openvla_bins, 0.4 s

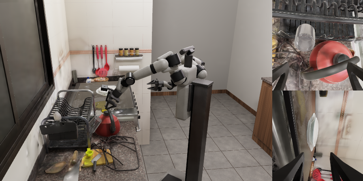R 107 -38 2148, -99 15 0, -14 -92 -36, 40. L -190 90 1610, -63 68 37, -7 -52 85, 89. Base. Camera 870, 0 -94 -34

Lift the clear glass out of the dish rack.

128 128 128 128 128 128 112 127 142 125 135 117 119 255 128 128 128
